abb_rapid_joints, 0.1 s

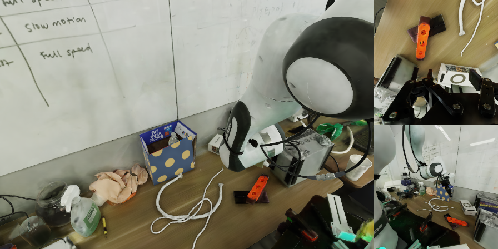R joints 45 27 -51 -148 20 178 42, 472 -155 273, 17 -32 -93, 89 45 1, 72. Camera 117 398 902, 64 -48 -59, -62 -78 -4
MoveAbsJ [44.5,26.9,-50.5,-148.2,20.2,177.7,42.3], vmax, fine, tool0;
g_MoveTo 71.9;

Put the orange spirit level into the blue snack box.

MoveAbsJ [34.3,28.3,-37.3,-153.3,26.4,183.2,47.7], vmax, fine, tool0;
g_MoveTo 72.2;
